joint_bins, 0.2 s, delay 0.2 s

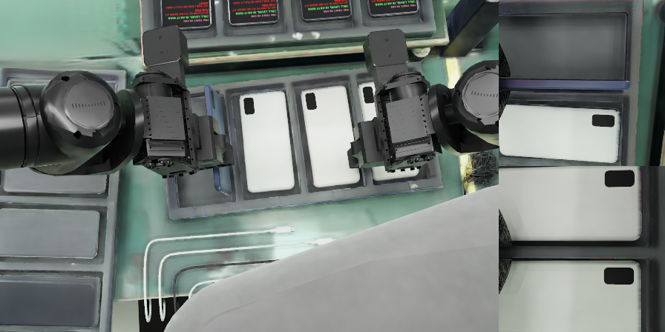R joints -63 -44 103 -101 -133 21 -57, 316 -148 28, 2 0 -100, 5 -100 0, 11. L joints -80 42 -120 -108 148 7 45, 322 81 76, 2 -21 -98, 4 -98 21, 9. Camera 150 46 929, 19 -1 -98, -8 -100 0

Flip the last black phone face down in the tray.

128 128 128 128 128 128 128 0 129 127 128 129 127 128 127 0
